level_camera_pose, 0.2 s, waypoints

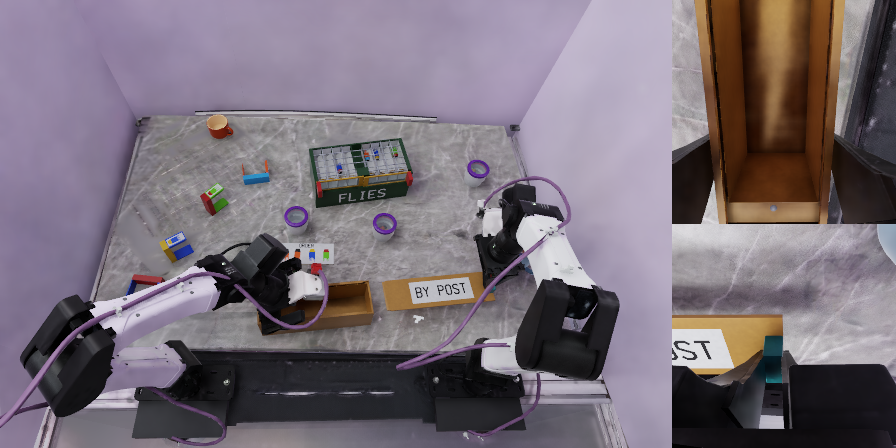R 365 872 369, -1 100 8, 99 0 11, 14. L -85 895 311, 56 82 5, 11 -1 -99, 85. Camera 965, 2 86 51, 100 -2 0
R591718342499600508599500511014 L479724328556582505511499401085

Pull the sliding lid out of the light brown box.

R590727349499600508597499523000 L479724328557582506511499401087
